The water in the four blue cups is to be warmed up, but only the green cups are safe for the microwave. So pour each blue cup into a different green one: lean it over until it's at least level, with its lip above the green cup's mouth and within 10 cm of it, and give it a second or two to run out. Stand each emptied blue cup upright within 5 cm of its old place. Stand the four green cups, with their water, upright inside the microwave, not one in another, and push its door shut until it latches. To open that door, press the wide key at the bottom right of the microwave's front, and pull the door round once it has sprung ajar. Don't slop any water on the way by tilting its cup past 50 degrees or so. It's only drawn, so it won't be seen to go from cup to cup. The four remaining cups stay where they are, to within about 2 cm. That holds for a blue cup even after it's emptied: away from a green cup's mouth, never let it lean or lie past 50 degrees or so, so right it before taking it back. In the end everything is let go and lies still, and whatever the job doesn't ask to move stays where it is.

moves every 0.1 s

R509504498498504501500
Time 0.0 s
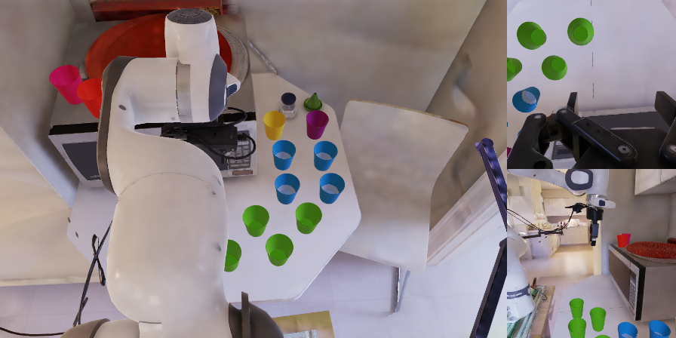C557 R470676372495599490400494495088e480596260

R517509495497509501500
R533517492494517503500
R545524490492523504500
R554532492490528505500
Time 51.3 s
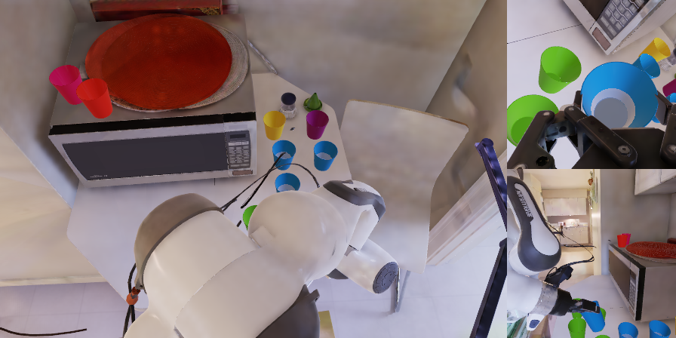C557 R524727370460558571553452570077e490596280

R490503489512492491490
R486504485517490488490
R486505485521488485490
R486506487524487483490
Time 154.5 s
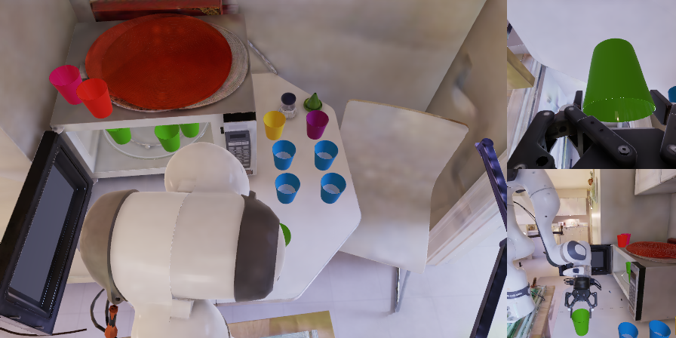C557 R513743359561579500501499600076e478597291

R435451520503473495490
R426467521502469495490
R425479522502468495490
R426486524501467495490
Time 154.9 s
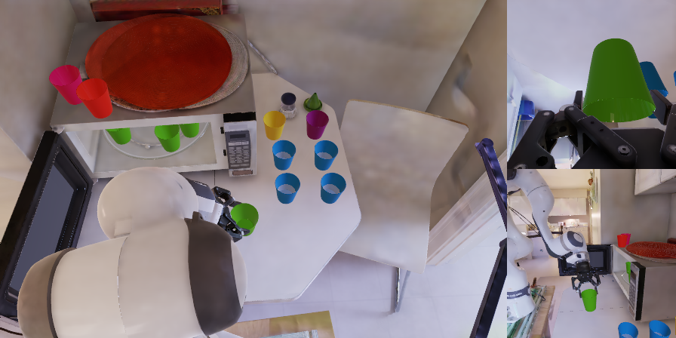C557 R490734368561576522471496595076e469595279

R428488527501466495490
R429487532502466495490
R429487535502466495490
R427489537502466495490
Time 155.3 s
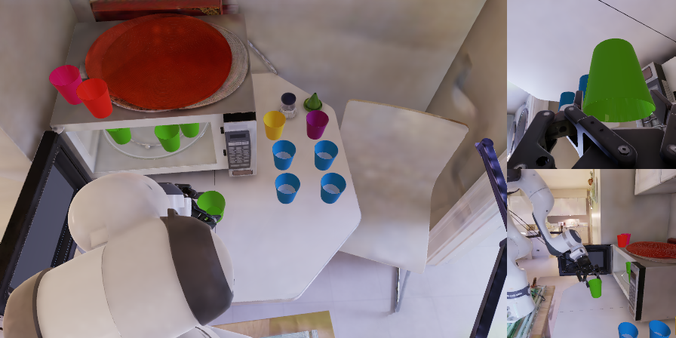C557 R468731377552573545440494580076e467596279

R426491537501466495490
R424493538501466495490
R422494538501466495490
R420494539501466495490
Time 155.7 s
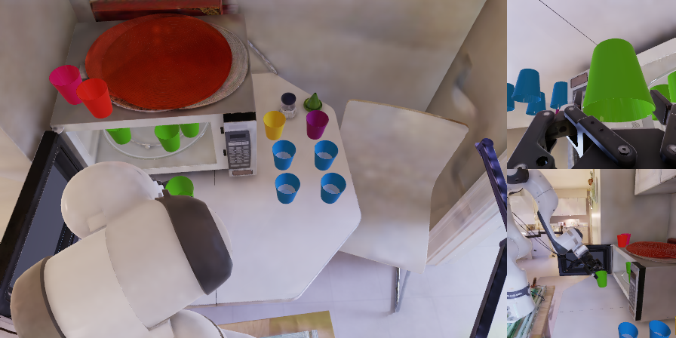C557 R446728388536569563416495554076e467596285

R419495539501466495490
R418495540501466495490
R424496537501469495490
R430497534501473496490
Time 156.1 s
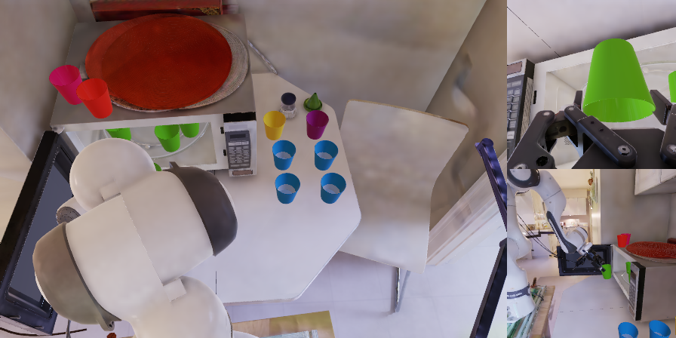C557 R427726397518567572404497527076e468598294

R444498527501479497490
R455498520500484497490
R471498512500489497490
R481497507500493497490
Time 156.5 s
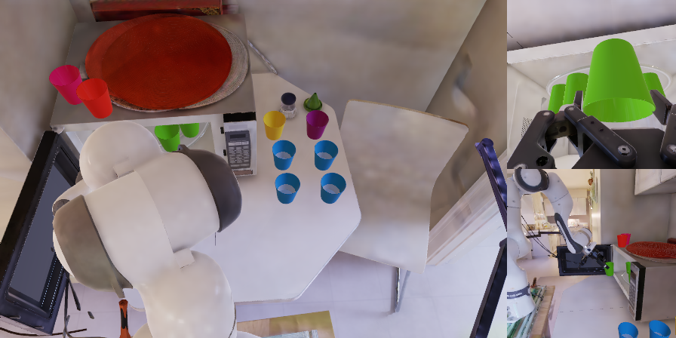C557 R414727404507566574401498511076e469601303

R488496503501495498490
R491495501501496498490
R492494500501497498490
R493494500501498498490
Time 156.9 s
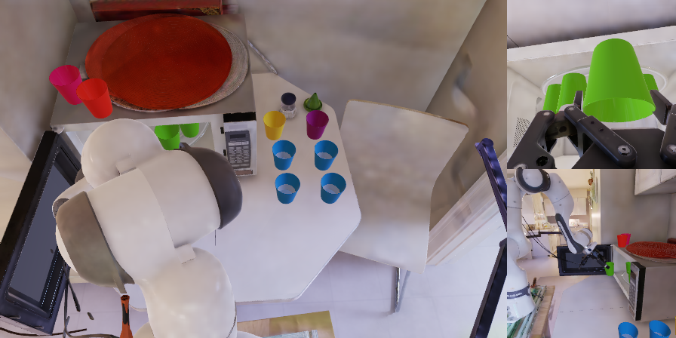C557 R412727404505566575400499508076e469601305

R494494500
R497496500
R500497500
R502498500
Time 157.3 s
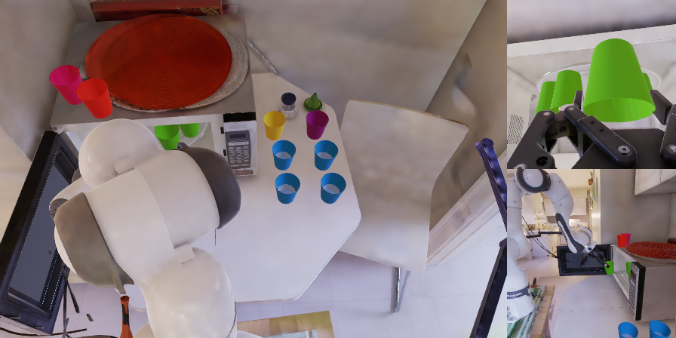C557 R410726404504566575400499506076e469601304

R503498500
R503499500
R503499500
R503499500
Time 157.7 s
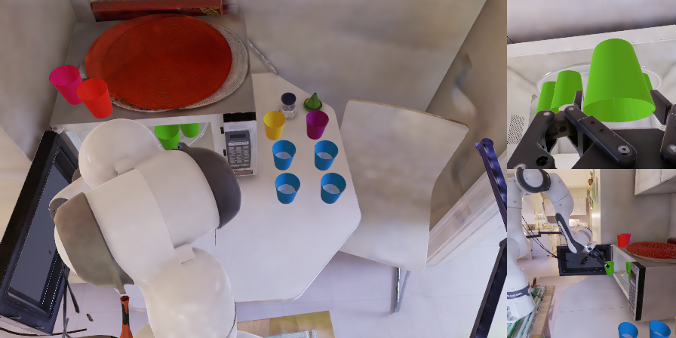C557 R410726404505566575400499507076e469601304

R503498500
R502498500
R502499500
hold
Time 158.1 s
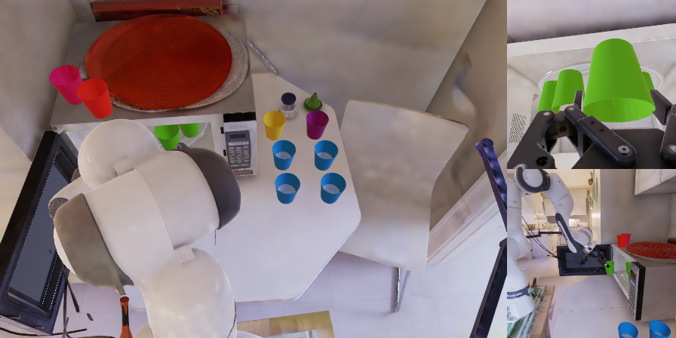C557 R411726405505566575400500507076e469601304

hold
hold
hold
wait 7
R500501510501499500490
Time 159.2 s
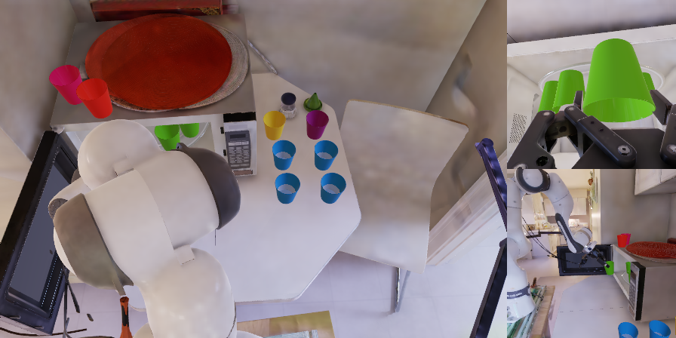C557 R411726404506566575400500507076e469601304

R499502520501498500490
R498505534502497501490
R497508547502495501490
R496514555502495501490
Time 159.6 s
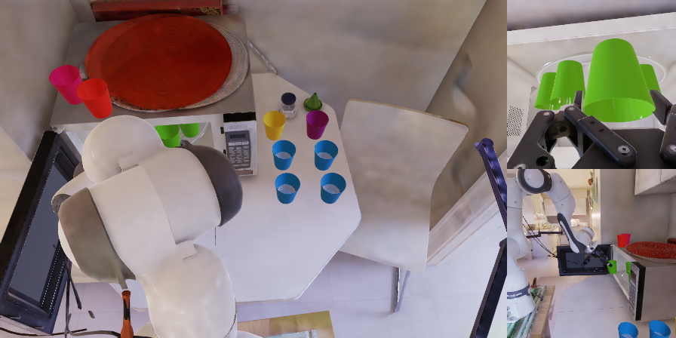C557 R412724411505563578400501506076e469603307

R496518559501495501490
R495521559500495501490
R494522558500495501490
R494523553500495501490
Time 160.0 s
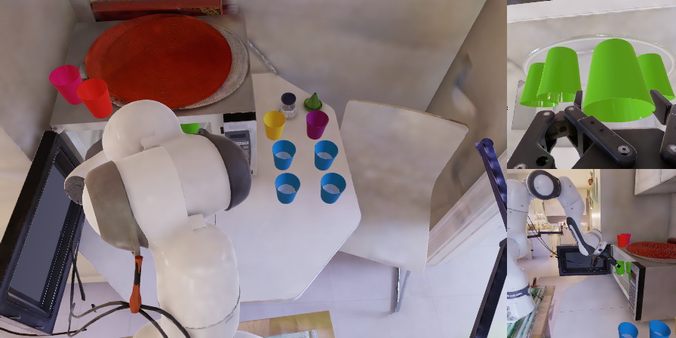C557 R411726424503561579400501503076e472608318

R494523547500496501490
R495522539499496501490
R496520533499497501490
R496516524499497501490
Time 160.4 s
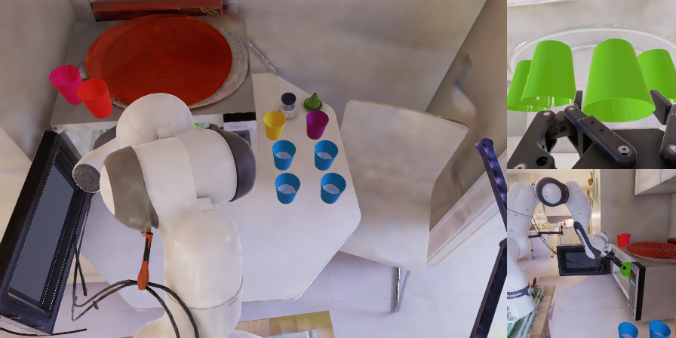C557 R411730433502562579400500502076e473614325

R497513517
R497511512
R498510509
R499509508
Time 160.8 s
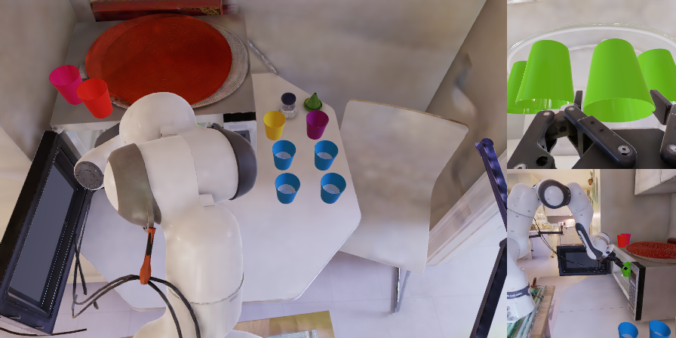C557 R410731435502562579400500502076e473615327

R499509508
R499509507
R499507505
R498504502
